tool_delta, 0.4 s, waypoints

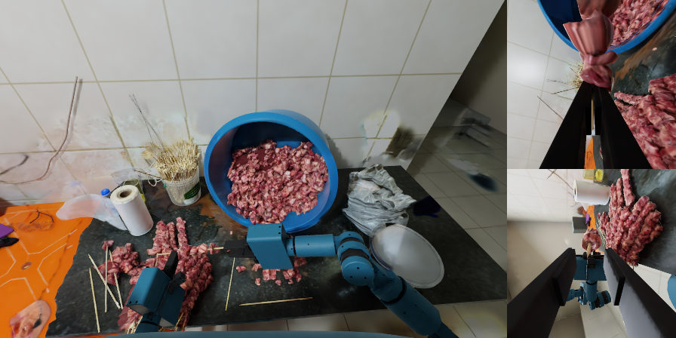R -55 539 318, -94 32 15, 32 95 -3, 29. L -224 600 333, 7 2 100, 35 94 -4, 2. Base. Camera 798, 0 63 77, 100 -1 0

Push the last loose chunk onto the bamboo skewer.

R506501424500501500501 L516528498482469474498 B500500500
